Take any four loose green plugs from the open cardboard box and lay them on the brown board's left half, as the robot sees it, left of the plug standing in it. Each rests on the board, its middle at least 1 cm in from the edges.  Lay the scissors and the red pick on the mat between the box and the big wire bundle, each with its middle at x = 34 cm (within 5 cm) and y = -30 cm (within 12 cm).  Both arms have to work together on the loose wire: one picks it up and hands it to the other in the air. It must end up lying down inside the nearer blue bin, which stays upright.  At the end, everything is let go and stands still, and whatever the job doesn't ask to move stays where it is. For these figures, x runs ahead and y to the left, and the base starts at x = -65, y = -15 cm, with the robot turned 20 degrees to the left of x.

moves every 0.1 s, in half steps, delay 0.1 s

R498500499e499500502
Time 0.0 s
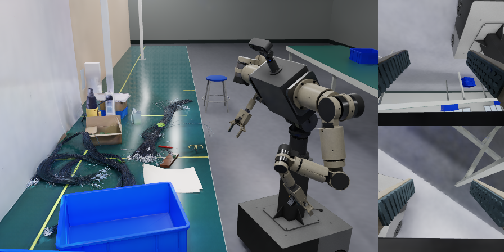C520 R567730833450584482443483580077e652618862 L633738619549583526460495591076e655687599 E500544

R495498502e496500509
R490496504497498501500e492500518
R485496505497494503500e486502527
R482496507497494503500e481502533
R477494508497494503500e476504542
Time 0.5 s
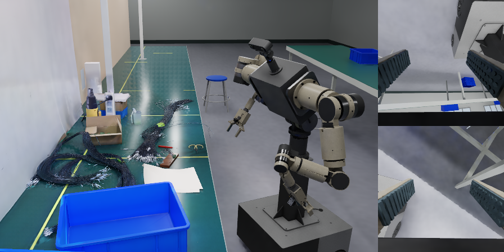C520 R563729835449583478440485579077e648619869 L633738619549583526460495591076e655687599 E500544

R471492507497492503500e471504548
R464490509494490504500e464504554
R458486506494488504500e455502559
R456484505494486504500e447500562
R452482501492486503500e440500564
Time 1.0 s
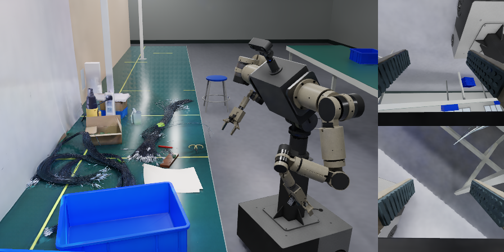C520 R553726836449580468433487573077e635619884 L633738619549583526460495592076e655687599 E500544

R448480500495486502500e431498564
R444476494493484501500e424496561
R440474488493482501500e416494560
R440472483493482501500e410490553
R438468476491480501500e402486547
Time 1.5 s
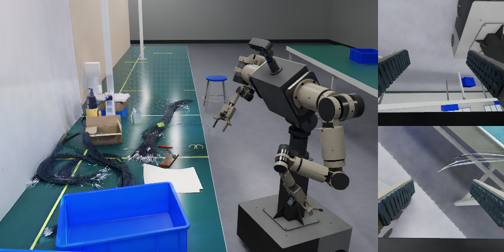C520 R539720834454577456424491564077e616617898 L633738619549583526460495592076e655687599 E500544

R438464472494480500500e393480542
R441462464494480498500e386474534
R445460455495478496500e381470526
R449458450498478495500e380466512
R456458445498478495500e383466500
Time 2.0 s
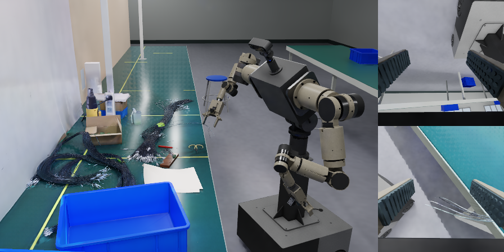C520 R522708822467575443412498547077e582608905 L633738619549583526460495592076e655687599 E500544

R461456438499476493500e385464490
R467456434501476492500e386460478
R473456430505476493500e387452465
R483456428507478494500e392446452
R492458427508478492500e397442441
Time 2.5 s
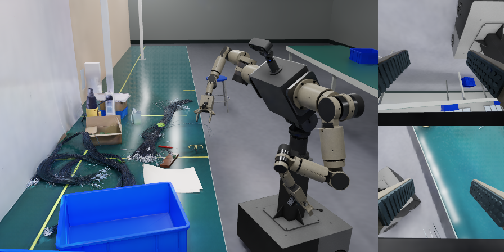C520 R515697805483578440405503530077e555597898 L633738619549583526460495592076e655687599 E500544

R503462425510478491500e404442429
R509464428511480494500e417438419
R518468432514480493500e428440413
R525472435516482494500e438442406
R532476435517484496500e447442399
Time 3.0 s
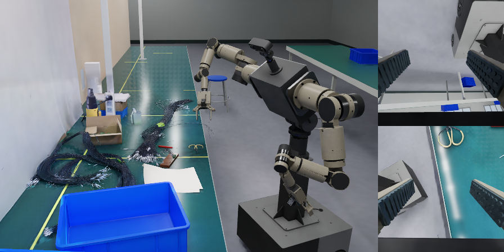C520 R519688786501586449401509513077e533581877 L633738619549583526460495591076e655687599 E500544

R538480442519484497500e460446399
R544484447520484498500e471448394
R546488454520486500500e482452395
R547490461520488500500e493456399
R550494465520488500500e500460398
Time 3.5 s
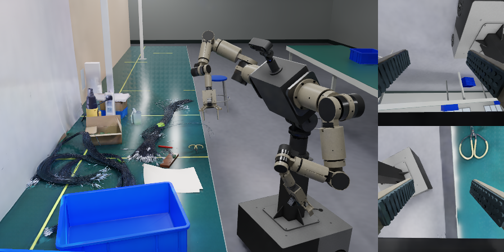C520 R532684771509594468400510501077e526567846 L633738619549583526460495591076e656687599 E500544

R549498471518490503500e508466404
R551502478520492504500e515470404
R548504484520492504500e520474411
R544504488517492505500e525478420
R543506492515492506500e528482425
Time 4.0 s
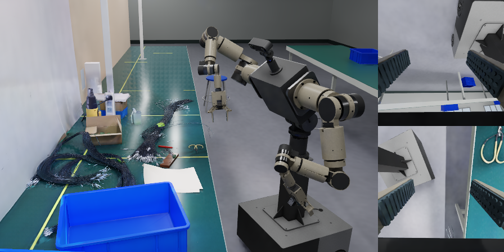C520 R544684767507599484400506496077e529560824 L633738619549583526460495591076e656687599 E500544

R538506497515496506500e527486436
R535506500513496505500e528490440
R530508500511494505500e527492446
R527508503511496505500e524496454
R523506503508498506500e523496462
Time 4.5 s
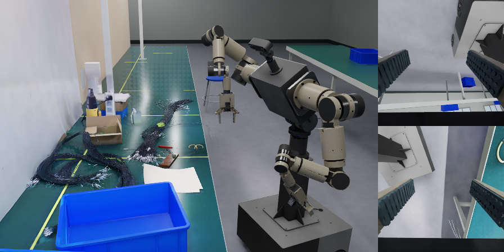C520 R553686766502600496400502492077e536557809 L633738619549583526460495591076e656687599 E500544

R517504501507498505500e519498471
R513502501e512498481
R508502501e507500490
Re502500496
hold
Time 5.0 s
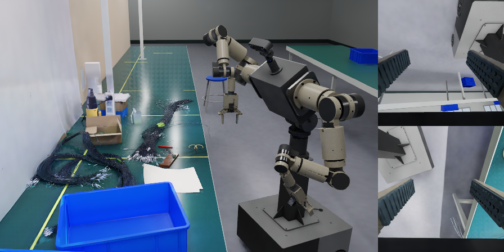C520 R556687767500600499400500492077e539556803 L633738619549583527460495591076e656686598 E500544

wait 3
L501500498e501498498
L505500493e506496492
L508500486502496501500e514490482
L513500479502494501500e521484472
L516498472500492500500e526480465
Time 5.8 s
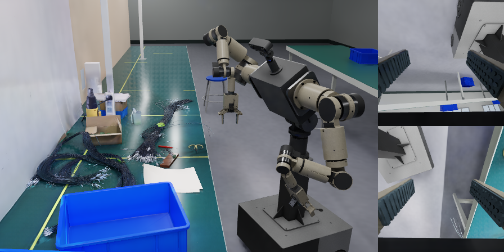C520 R556687767500600499400500492077e539556803 L635738616548583529457494590076e660683593 E500544

L519496467500492500500e529472458
L518492462502490501500e534464451
L519488456501488503500e537456448
L517482451500488504500e539448445
L514474447499488506500e538438440
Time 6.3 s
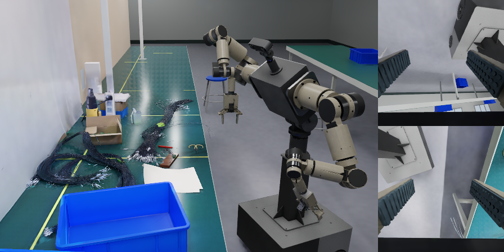C520 R556687767500600499400500492077e539556803 L639736606543583535449491585076e668673582 E500544

L506468444497486507500e538428440
L501462442497486507500e533418442
L495452441496486509500e531408443
L485444444495488513500e526400450
L475438446494488515500e519392456
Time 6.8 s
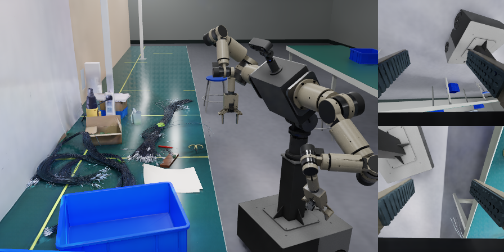C520 R556687767500600499400500492077e539556803 L637722590528588538438486577076e676647567 E500544

L467430451492490514500e509386463
L455422457491492516500e500378470
L444420468492494518500e493376480
L436416477492496518500e483372488
L428416491490500518500e472378499
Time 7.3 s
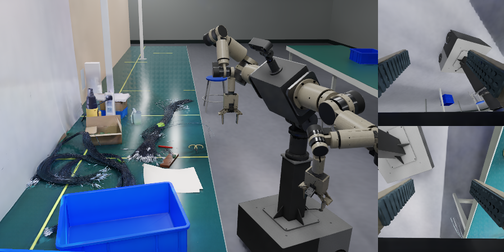C520 R556687767500600499400500492077e539556803 L624703583511593534436481574076e676618561 E500544

L420416505490502519500e464376508
L418420519492504518500e457380519
L414422533495504517500e451386529
L414434548496508515500e443396537
L418442560494510515500e437404545
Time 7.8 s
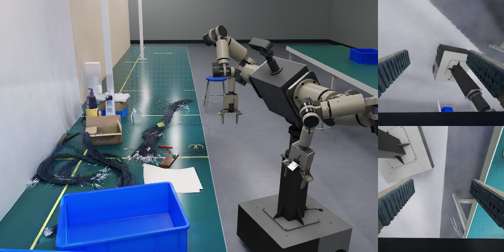C520 R556687767500600499400500491077e539556803 L600681590495596528442474577076e665588566 E500544

L425452572496510514500e439414552
L430462583497510512500e434422557
L436472588498510510500e433434560
L445482592499510506500e436446562
L454492593499510506500e436454564
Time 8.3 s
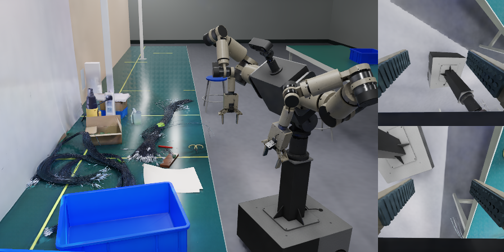C520 R556687767500600499400500491077e539556803 L581672613487595528453469582076e648568581 E500544

L465500592500510504500e442462564
L474506587501510503500e445470561
L481510581501508503500e451478558
L486512572501508503500e458484554
L492514564502506501500e463488547
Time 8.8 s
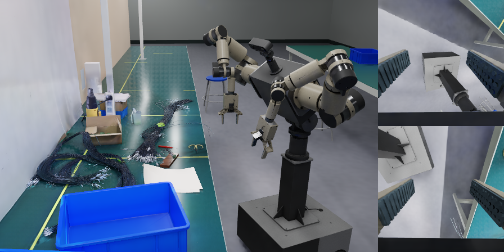C520 R556687767500600499400500492077e539556803 L574673637485594531461466585076e634560596 E500544

L497514553e469492541
L499512543500504500500e475496533
L500510530e482498523
L500506515e490500513
L500502504e496500505
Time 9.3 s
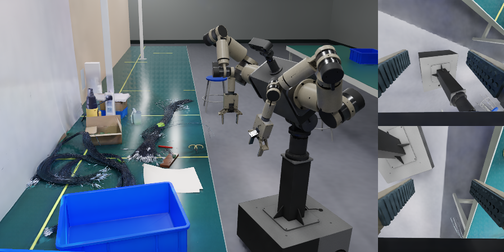C520 R556687767500600499400500492077e539556803 L573676647486594531463466586076e628558604 E500544

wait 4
B505501499
B510501498
B515501498
B518501498
B519502498
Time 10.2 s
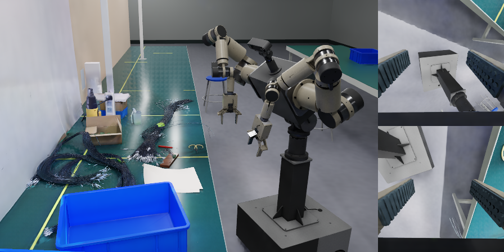C520 R553687766500600499400500492077e537556802 L571676646486594531463466586076e625558603 E500544

B519502498
B519502498
B519502498
B519502498
B519502498
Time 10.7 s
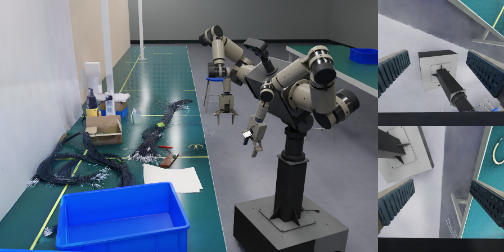C520 R548687764500600499400500492077e532556800 L565676643486594532463466586076e619558601 E500544

B519502498
B519502498
B520502498
B520502498
B520502498
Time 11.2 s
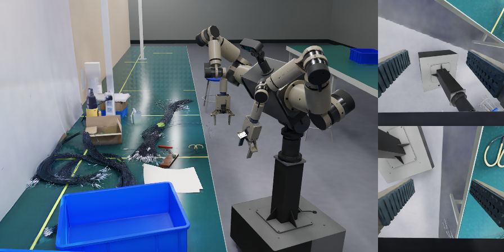C520 R542687761500600499400500493077e526556798 L558676641486594532464466587076e613558598 E500544

B519502498
B519502498
B519502498
B519502498
B519502498
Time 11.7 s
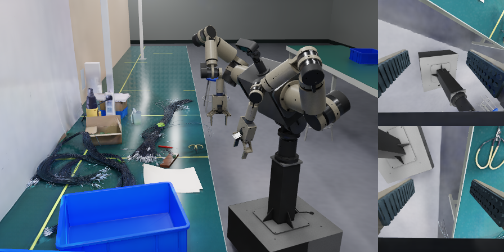C520 R537687759500600499400500493077e521556796 L552676639487594532464466587076e607558596 E500544

B519502498
B519502498
B520502498
B520502497
B520502497
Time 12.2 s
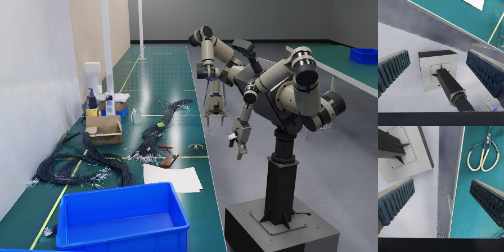C520 R532687757500600499400500494077e516556794 L546676637487594532465466587076e601558593 E500544

B519502498
B519502498
B519502498
B519502498
B519502498
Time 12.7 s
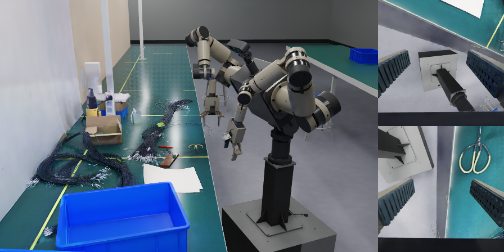C520 R526687755500600499400500494077e511556792 L541676634487594532465466587076e594558591 E500544

B519502498
B519502498
B519502498
B519502497
B520502497
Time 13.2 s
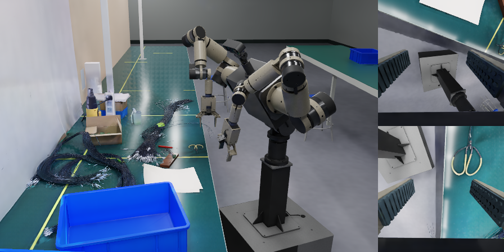C520 R522687753500600499400500494077e506556790 L535676632487594532465466587076e589558589 E500544

B520502498
B520502498
B519502498
B519502498
B519502498
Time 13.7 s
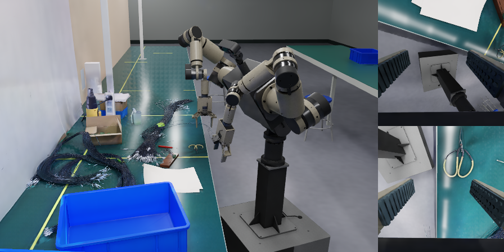C520 R516687751500600499400500495077e501556788 L529676630487594532466466587076e583558586 E500544

B519502498
B519502498
B519502498
B519502498
B519502497
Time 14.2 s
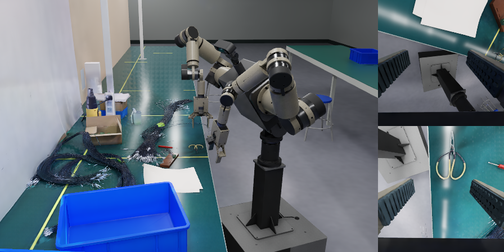C520 R510687749500600499400500496077e495556786 L523676628487594532466466588076e576558584 E500544

B520502497
B520502498
B520502498
B519502498
B514502498
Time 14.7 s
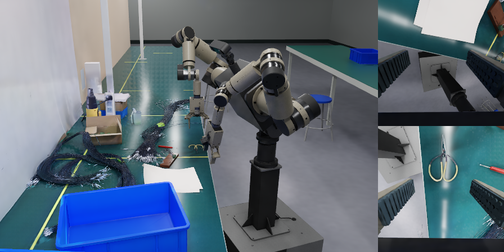C520 R505687747500600499400500496077e491556784 L517676626487594532467466588076e571558582 E500544

B509501499
hold
hold
hold
hold
E397609
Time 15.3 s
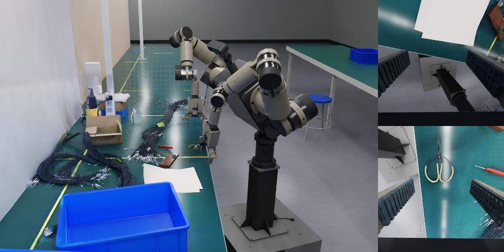C520 R504687746500600499400500496077e489556784 L515676626487594532467466588076e568558581 E496548

E397609
E440566
E486517
hold
hold
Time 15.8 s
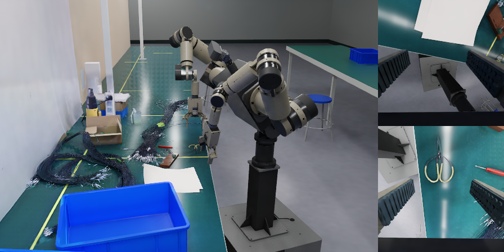C520 R504687746500600499400500496077e488557782 L515676626487594532467466588076e568558581 E479566

R498510500502500500500e497508488
R496536496502502502500e486526465
R498564492e479544443
R509576490e480556433
R517570491500502498500e483554439
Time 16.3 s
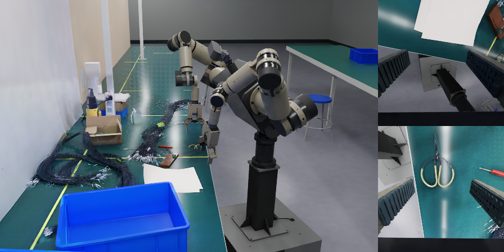C520 R504701744499600500400499498077e486564774 L515676626487594532467466588076e568558581 E479566

R516544495e490536461
R508518498e497516484
R502504500
hold
hold
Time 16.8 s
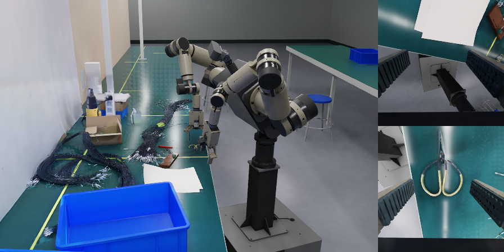C520 R505705744500600500400500498077e484570768 L515676626487594532467466588076e568558581 E479566

hold
R500506500500498500460
R500512500500498500460
R500514500500500500463
R500514500500500500482
R500514500
